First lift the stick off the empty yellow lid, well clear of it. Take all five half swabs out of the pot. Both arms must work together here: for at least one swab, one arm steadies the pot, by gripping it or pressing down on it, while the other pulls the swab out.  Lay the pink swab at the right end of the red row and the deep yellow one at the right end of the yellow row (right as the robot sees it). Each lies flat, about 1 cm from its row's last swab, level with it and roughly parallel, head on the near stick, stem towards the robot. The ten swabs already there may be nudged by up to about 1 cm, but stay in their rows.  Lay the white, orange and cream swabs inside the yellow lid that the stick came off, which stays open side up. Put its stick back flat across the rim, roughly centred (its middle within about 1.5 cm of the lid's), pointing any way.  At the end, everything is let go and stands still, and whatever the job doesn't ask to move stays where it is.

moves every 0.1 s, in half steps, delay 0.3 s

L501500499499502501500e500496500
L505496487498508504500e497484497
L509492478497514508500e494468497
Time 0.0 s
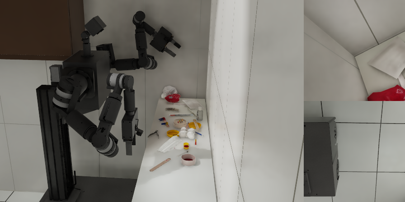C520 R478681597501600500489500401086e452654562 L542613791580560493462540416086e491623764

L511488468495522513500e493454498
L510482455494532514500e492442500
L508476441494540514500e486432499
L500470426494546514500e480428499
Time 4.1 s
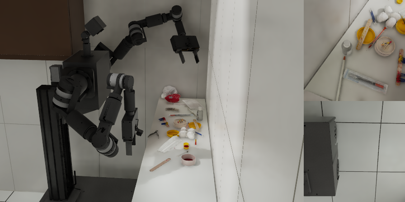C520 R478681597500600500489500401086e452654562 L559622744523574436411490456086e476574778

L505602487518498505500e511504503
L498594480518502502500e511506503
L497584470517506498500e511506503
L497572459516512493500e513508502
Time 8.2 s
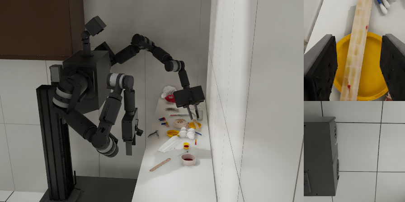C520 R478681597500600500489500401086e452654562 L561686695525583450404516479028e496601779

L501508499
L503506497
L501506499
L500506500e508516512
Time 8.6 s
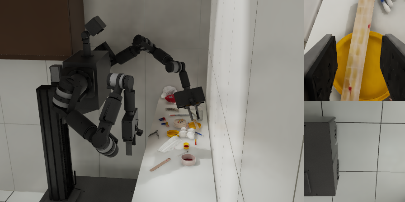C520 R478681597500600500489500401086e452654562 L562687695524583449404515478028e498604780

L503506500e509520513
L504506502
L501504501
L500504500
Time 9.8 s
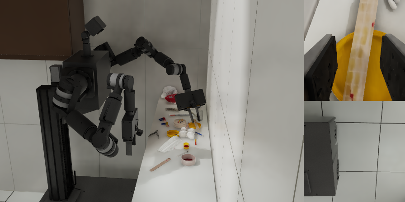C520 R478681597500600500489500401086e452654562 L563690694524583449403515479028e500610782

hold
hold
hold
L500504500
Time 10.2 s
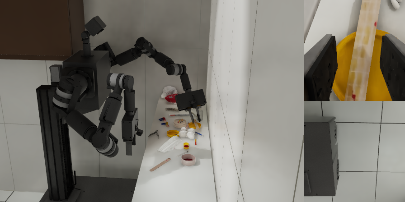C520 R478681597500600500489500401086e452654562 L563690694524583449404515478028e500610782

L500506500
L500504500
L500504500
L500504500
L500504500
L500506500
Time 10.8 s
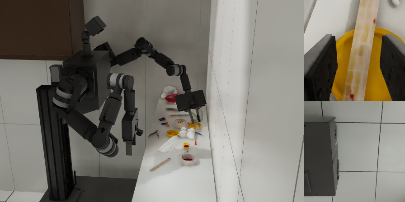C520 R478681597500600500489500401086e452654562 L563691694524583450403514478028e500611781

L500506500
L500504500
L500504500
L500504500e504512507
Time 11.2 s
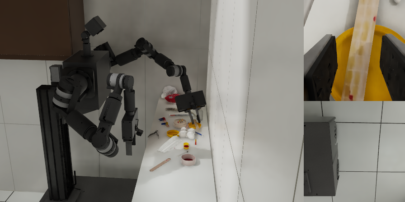C520 R478681597500600500489500401086e452654562 L563692694524583450403515478028e500611781

L500504500e504512507
L500504497
L500504500
L500506500
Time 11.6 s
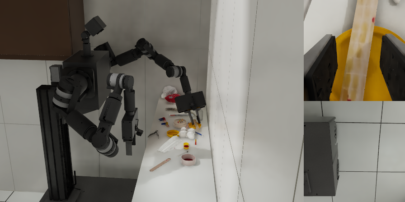C520 R478681597500600500489500401086e452654562 L563693694524583449403515479028e500613782

L501504499
L500504500
L501504501
L501504501
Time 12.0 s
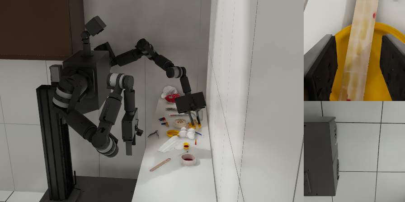C520 R478681597500600500489500401086e452654562 L563694694524583450403515479028e500614782

hold
L500504500
L500504500
hold
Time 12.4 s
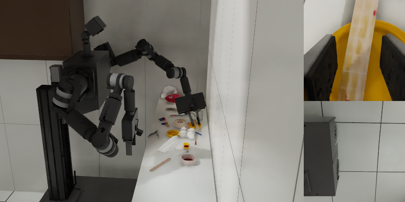C520 R478681597500600500489500401086e452654562 L563695694524583450403514478028e500614782

hold
hold
hold
hold
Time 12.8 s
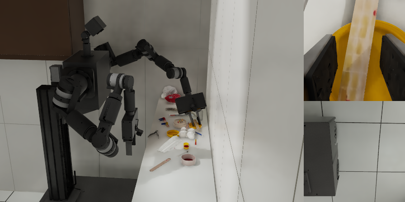C520 R478681597500600500489500401086e452654562 L564695694524583449404515478028e500615782

L500500500500500500482
L500500500500500500482
L500498500500500500493
L500496500500500500495
L497484500500500500495
L496474498500500500495
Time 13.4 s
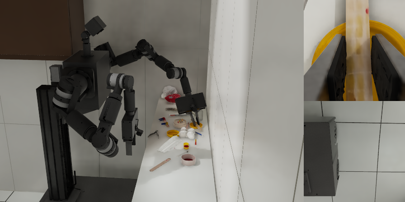C520 R478681597500600500489500401086e452654562 L564695694524583449404515478015e500614782

L496462498500500500505
L493452498
L493446498
L493444498
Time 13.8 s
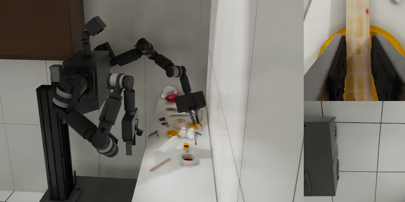C520 R478681597500600500489500401086e452654562 L563692694524583450403515479015e500612782

L497468500
L500492500
hold
hold
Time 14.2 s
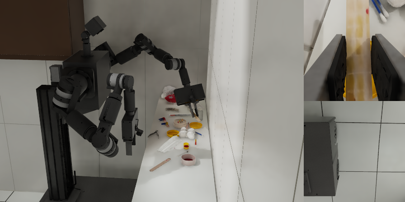C520 R478681597500600500489500401086e452654562 L562681693524583450403516479015e499605783

hold
L494502511499488501500
L489504521499476501500
L489502518500480500500
L495498518497480500500
L488504522497476503500
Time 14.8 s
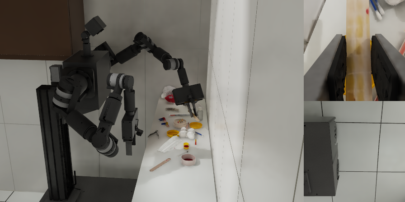C520 R478681597500600500489500401086e452654562 L560682695526583451405513472015e498602784

L489502521500480503500
L489502521501480501500e487474498
L489504521499474501500e482470495
L488506517499482501500
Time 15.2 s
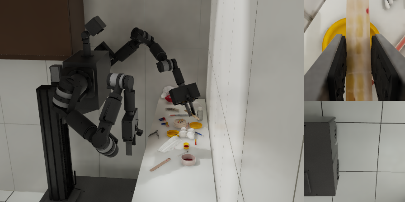C520 R478681597500600500489500401086e452654562 L558683700533583455411511455015e495592785

L492500518500482500500
L489502524499474501500
L491502519499480501500e486482494
L491502517499480501500e494490503
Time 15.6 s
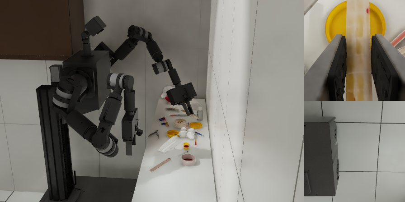C520 R478681597500600500489500401086e452654562 L555684704539583460420509441015e491586783

L489504524499476501500
L491504519501482501500
L492500518500480503500
L488504522499474501500e496494501
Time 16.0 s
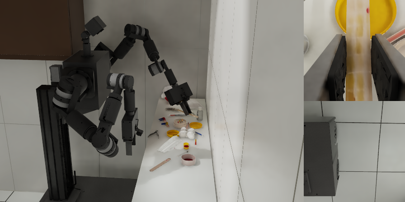C520 R478681597500600500489500401086e452654562 L553684709544583467432507427015e487582780

L489504518499480501500e507500513
L492502518499480501500
L489504524499474501500
L489504518500480500500e508504509
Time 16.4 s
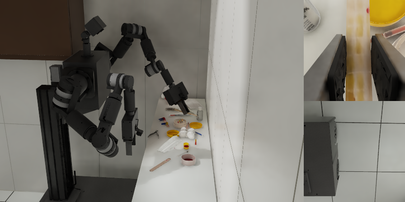C520 R478681597500600500489500401086e452654562 L551685713548584474445505417015e484579777

L491510517499482501500e521514519
L489518518500480503500
L492514512500484503500
L496518507500490500500e522522512
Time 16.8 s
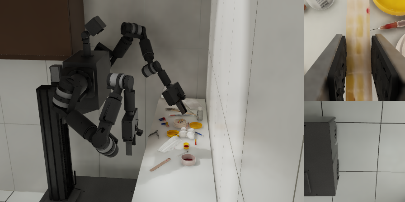C520 R478681597500600500489500401086e452654562 L549686717550584482460504408015e484579777

L497524506500494500500e530532518
L496528504500494500500
L496526504500494500500
L497522503e526532517
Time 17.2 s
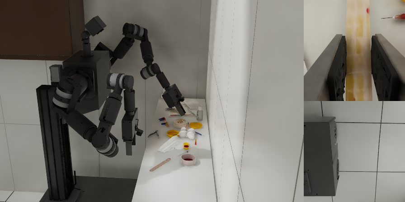C520 R478681597500600500489500401086e452654562 L547690720551585487470503405015e486582778

L500520500e533540527
L499514499
hold
L500500500500500500514
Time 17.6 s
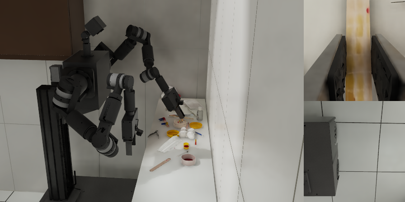C520 R478681597500600500489500401086e452654562 L546695720551585489473504404015e490587779

L500500500500500500511
hold
hold
hold
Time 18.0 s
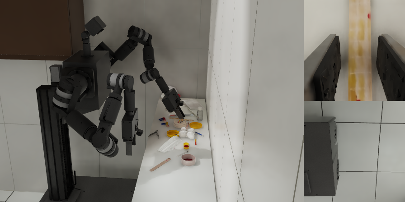C520 R478681597500600500489500401086e452654562 L547696721552585489473504404025e492589781

hold
L500488500
L500476500
L500454500500500500491
L500436500500500500491e496478528
L503422500500500500489e492472529
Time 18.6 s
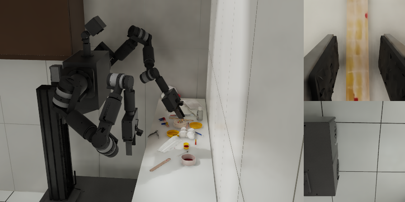C520 R478681597500600500489500401086e452654562 L546695720551585488473503404026e492588781

L501414501500498500491
L500448500
L501488499
L500500500
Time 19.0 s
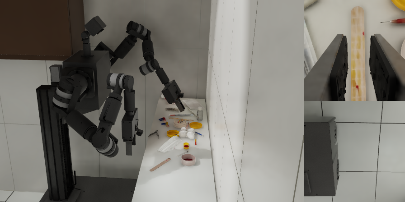C520 R478681597500600500489500401086e452654562 L546681720551585489472504404013e490583786

hold
hold
hold
R507500510501498499500e504500504
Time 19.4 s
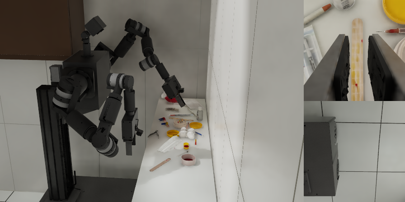C520 R478681597500600500489500401086e452654562 L547676720552585488473503404011e488580787

R526502536506492495500e515500513
R550504571513482491500e526500525
R568504603517474486500e537498540
R582502632518470481500e545496551
R591498653518464475500e550494563
R594490672518458470500e551492570
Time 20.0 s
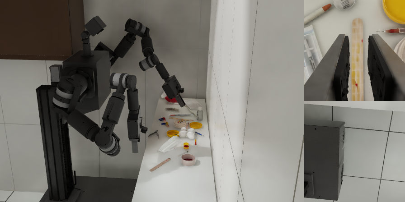C520 R488682611507599509502509400086e457654568 L547676720551585488473503404011e488580787

R590482679517458465500e547488574
R583474683516456461500e542488578
R567468681511454459500e537486578
R552464670509458459500e531484575
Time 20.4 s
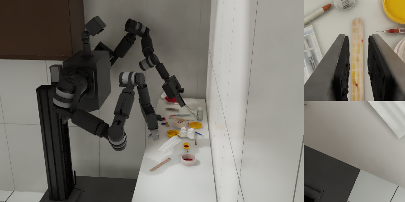C520 R506681642521595525530518406086e466653579 L547676720551585488473503404011e488580787

R537464651508462462500e523486566
R522468627505466468500e516488556
R512472595504474475500e511490544
R504484557502486485500e506494527
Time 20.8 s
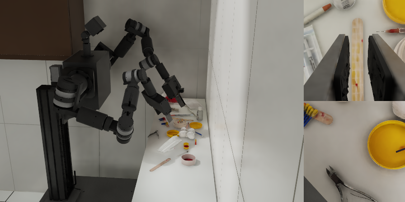C520 R519674679537583542563511423086e474650595 L547676720551585488473503404011e488580787

R501494521500496494500e502496511
hold
hold
hold
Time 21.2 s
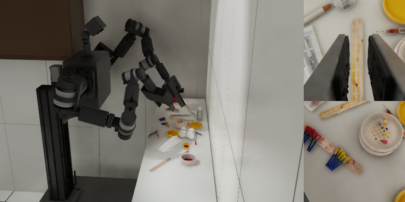C520 R522670696543575550575501434086e476648603 L547676720551585488473503404011e488580787

hold
R503500500e499502499
R514504498503506497500e497508497
R527508494506512495500e493516493
R541512489509516492500e489524491
R549514488510518490500e486530488
